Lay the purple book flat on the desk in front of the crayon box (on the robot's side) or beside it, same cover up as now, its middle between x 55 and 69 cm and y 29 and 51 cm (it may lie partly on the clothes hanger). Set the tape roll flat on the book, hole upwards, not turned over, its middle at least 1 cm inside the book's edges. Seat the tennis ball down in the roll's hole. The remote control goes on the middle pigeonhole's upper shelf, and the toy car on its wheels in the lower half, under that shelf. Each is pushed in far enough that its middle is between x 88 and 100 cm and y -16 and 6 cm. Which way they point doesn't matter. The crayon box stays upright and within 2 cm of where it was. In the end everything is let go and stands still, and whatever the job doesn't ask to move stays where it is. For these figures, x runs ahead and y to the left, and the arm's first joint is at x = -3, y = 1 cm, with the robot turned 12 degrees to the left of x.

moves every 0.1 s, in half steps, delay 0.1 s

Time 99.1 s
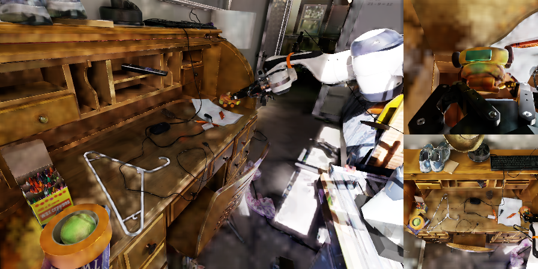C529 R550590531421553531465501406061e636518406

R494482494
R493478495
R494480498
R498486499
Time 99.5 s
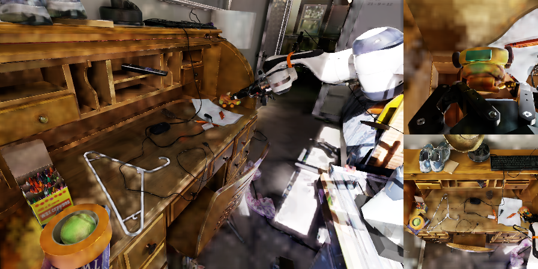C529 R550589530421553530465500406061e636517406

R500496500
hold
R500504500
hold
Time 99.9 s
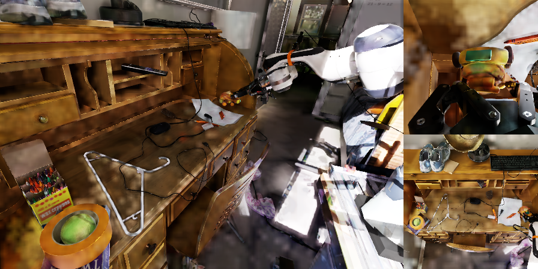C529 R549587530421554530465500406061e637515406

hold
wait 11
R489490477499502497490
R477482450498504495490
R469474424495504490490
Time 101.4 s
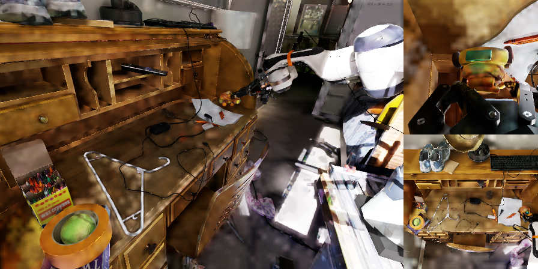C529 R548588530421554531464500407060e637515406

R479474425495502490490
R487470415494500487490
R494470407493502485490
R495472397491502482490
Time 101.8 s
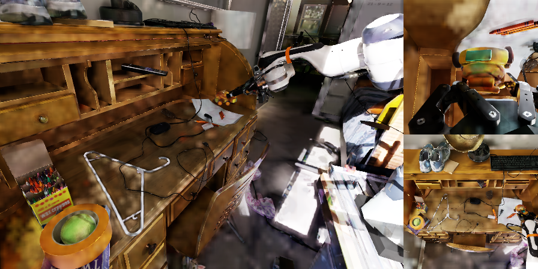C529 R542583522423555532462500407060e640508405

R502482414491502484490
R501482411491502482490
R499482411491504482490
R494478403492506480490
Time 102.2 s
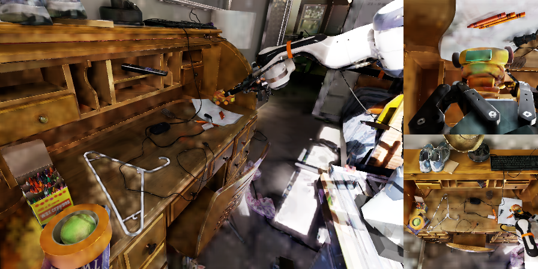C529 R538580512425558531462500408060e642499404

R500482420493504483490
R498480419493504483490
R494480420493506483490
R486476413494506481490
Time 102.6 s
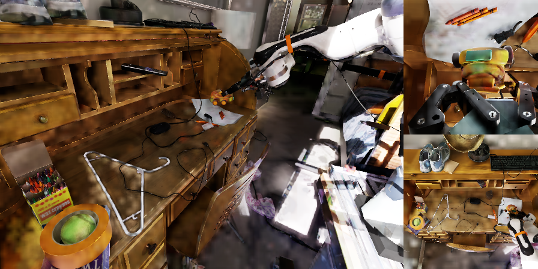C529 R532576500427562530460498408060e641488401

R493482430495506484490
R488480430497506484490
R486478430497506484490
R481476421497508484490
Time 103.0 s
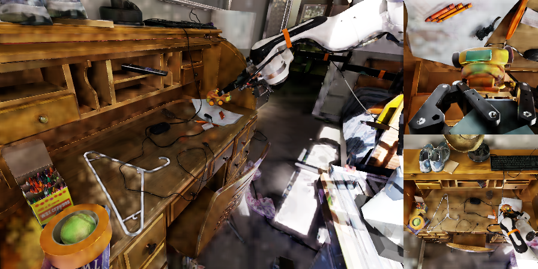C529 R527573490430565530459498409060e637479398

R490480437499506485490
R486478438499506485490
R482476437498506487490
R475474430498508487490
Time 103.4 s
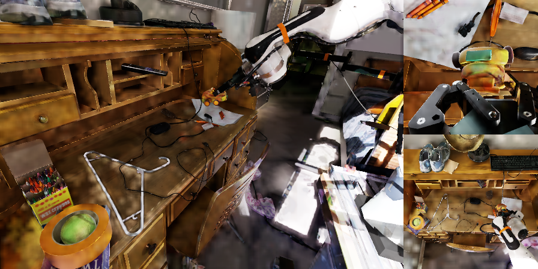C529 R521570481432567530458498409060e633473396

R485480446499508489490
R479478444499508489490
R475476443501508490490
R469474436501508490490
